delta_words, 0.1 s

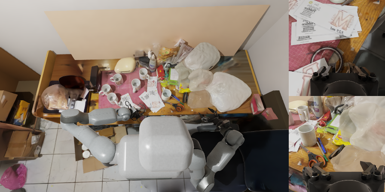R 458 1145 296, -34 59 74, 90 -2 43, 89. L -49 1288 315, 42 86 27, 54 0 -84, 32. Camera 1320, -2 94 35, 100 2 0

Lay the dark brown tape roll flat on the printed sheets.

L right 1 down 7 tipaway 0 close 1
